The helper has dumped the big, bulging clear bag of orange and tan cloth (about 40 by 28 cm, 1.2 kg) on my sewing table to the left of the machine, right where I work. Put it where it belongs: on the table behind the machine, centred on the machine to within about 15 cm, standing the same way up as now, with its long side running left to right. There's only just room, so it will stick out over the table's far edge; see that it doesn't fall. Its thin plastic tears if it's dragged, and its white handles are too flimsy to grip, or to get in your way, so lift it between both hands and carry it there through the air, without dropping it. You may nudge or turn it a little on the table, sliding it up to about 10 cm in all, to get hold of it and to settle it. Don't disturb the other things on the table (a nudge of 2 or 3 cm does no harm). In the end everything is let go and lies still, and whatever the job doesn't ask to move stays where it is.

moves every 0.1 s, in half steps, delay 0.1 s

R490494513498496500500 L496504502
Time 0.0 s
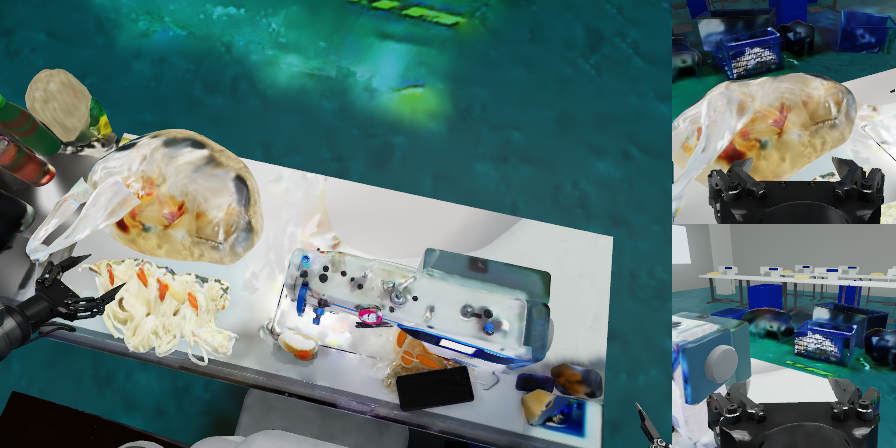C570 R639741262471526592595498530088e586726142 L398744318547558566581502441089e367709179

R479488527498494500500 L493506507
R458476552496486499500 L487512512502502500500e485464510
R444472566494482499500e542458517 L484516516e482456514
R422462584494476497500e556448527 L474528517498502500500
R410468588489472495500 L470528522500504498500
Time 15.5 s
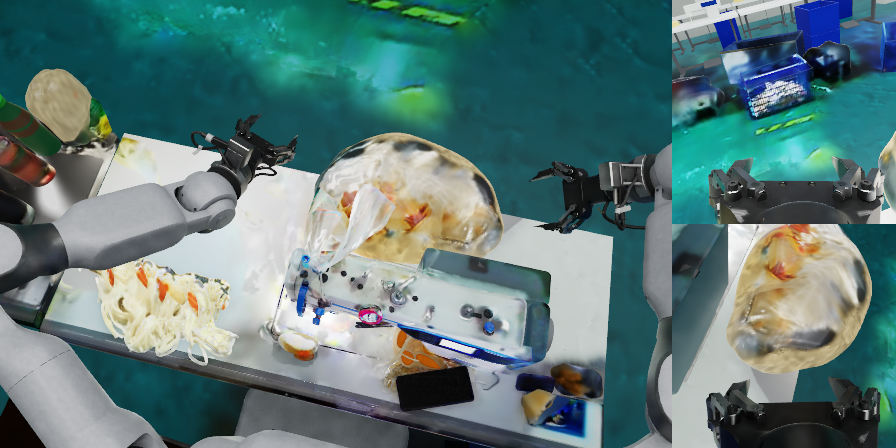C570 R599746351453586518495476597088e609673251 L473754401534549580586518453088e383673295

R512496499 L492494501
R508504497 L492504499
R506504497 L492504499
R506504497 L494504501
R508502499 L496502500
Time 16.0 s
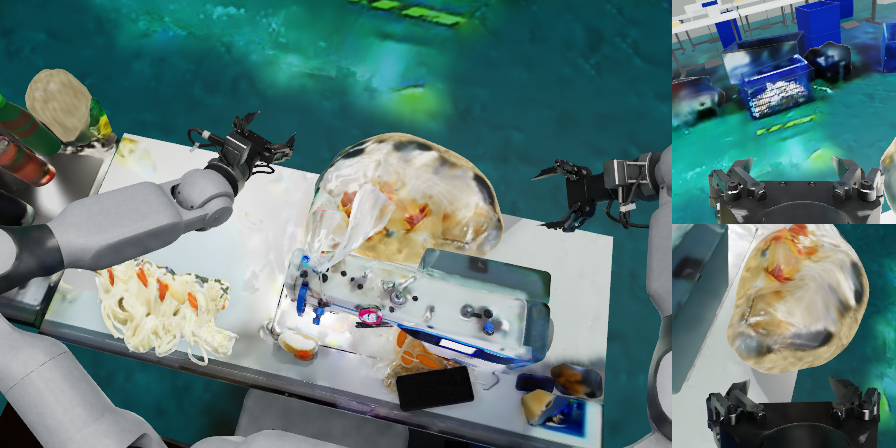C570 R599745351453586518495476597088e608670251 L472752402534549580586518453088e382673294

R506500499
hold
hold
hold
hold
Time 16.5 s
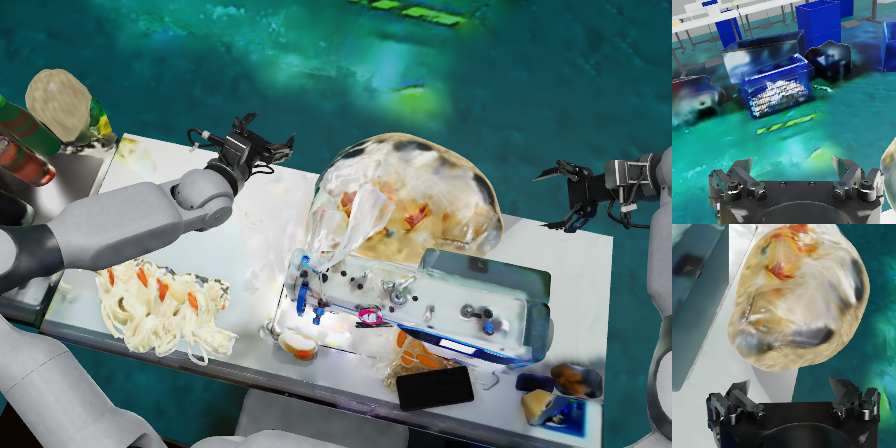C570 R600745351454587519495476597088e608670251 L472752402533550580587518453088e382673294

hold
hold
hold
hold
hold
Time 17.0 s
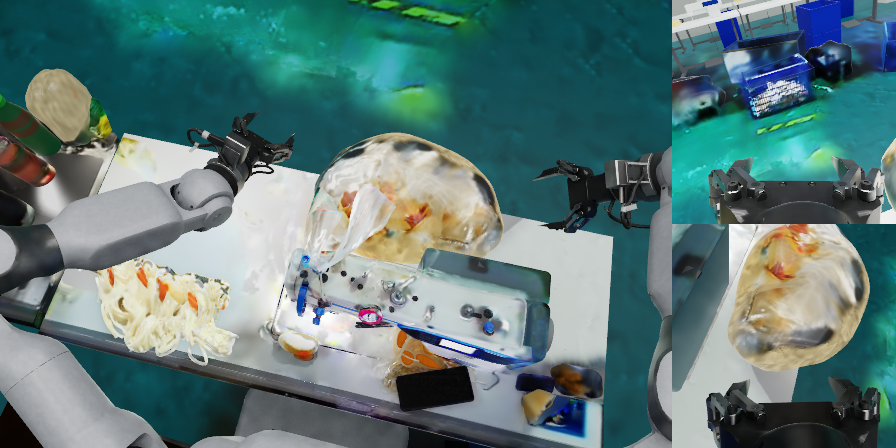C570 R600745351454587519495477597088e608670251 L472752402533550580587518453088e382673294

hold
hold
hold
hold
hold
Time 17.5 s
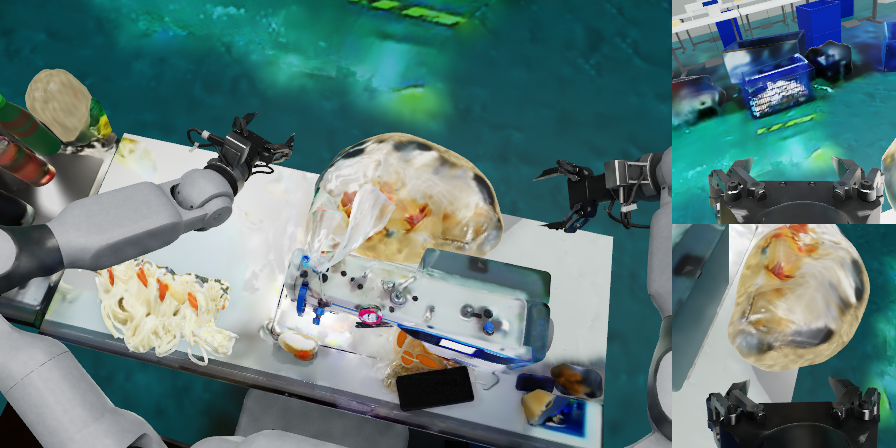C570 R600745351454587519495477597088e608670251 L472752402533550580587518453088e382673294

done
